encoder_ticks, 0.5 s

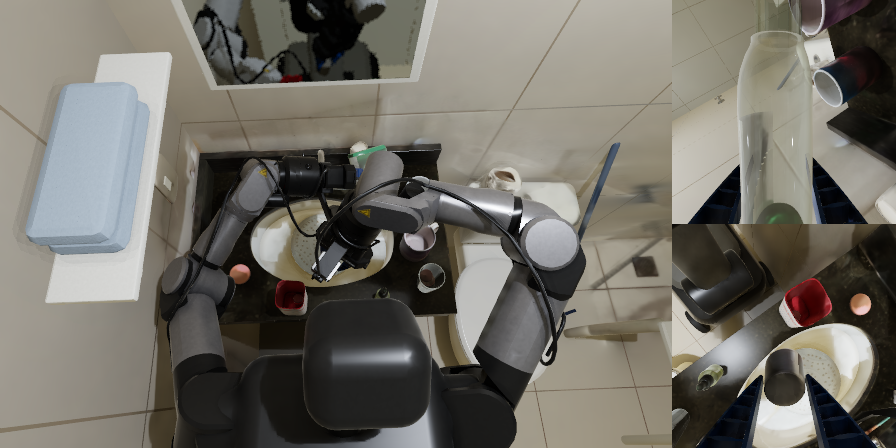R joints -115 -56 81 -102 52 -73 15, 296 9 236, -17 30 -94, 57 80 15, 38. L joints -66 31 -30 -70 -73 -59 82, 501 -100 237, 10 -93 -35, 41 35 -84, 46. Camera 40 -3 1106, 37 0 -93, -4 -100 -2
738,1413,2972,885,2642,1214,2222,38,1303,2397,1710,1248,1216,1378,2986,46

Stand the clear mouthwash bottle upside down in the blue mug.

729,1531,3004,926,2653,1254,2317,0,1301,2395,1711,1250,1217,1372,2989,1
